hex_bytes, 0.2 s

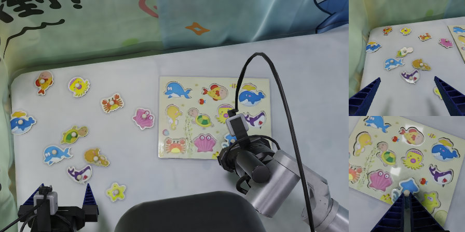R 151 1087 206, -19 85 49, 93 -1 37, 11. L -252 1018 89, -1 56 83, 100 2 0, 103. Camera 1134, 0 97 25, 100 0 0

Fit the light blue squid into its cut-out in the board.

7B781384A80B802804FFF800800800800800800000
